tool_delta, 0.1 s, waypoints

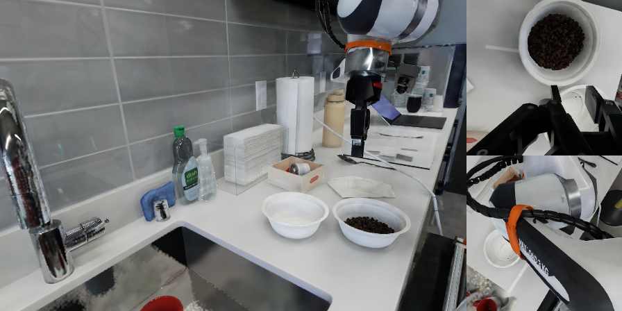R 275 202 581, -11 95 -28, -50 -30 -82, 30. Camera 385, -1 32 95, 100 5 0

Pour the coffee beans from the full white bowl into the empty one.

R516464530499499493501
